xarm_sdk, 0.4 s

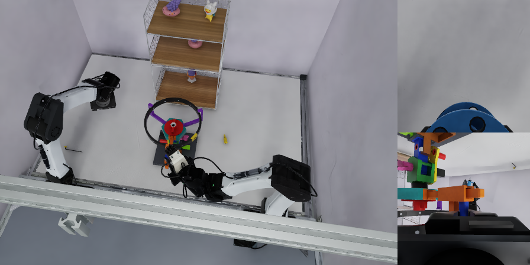R 120 -1 194, 64 73 -26, -76 65 -5, 13. L 390 359 95, 39 35 -85, 44 -89 -16, 51. Camera -390 -180 1202, 53 7 -84, 15 -99 1
right.set_servo_cartesian([119.5, -0.9, 193.8, -168.4, 74.5, -119.1])
right.set_gripper_position(112)
left.set_servo_cartesian([389.9, 358.9, 95.2, -169.3, -29.5, 20.9])
left.set_gripper_position(445)

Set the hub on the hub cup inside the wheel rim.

right.set_servo_cartesian([119.5, -0.9, 193.7, -168.3, 74.4, -119.0])
right.set_gripper_position(0)
left.set_servo_cartesian([392.0, 314.5, 155.4, -166.2, -28.5, -2.2])
left.set_gripper_position(91)
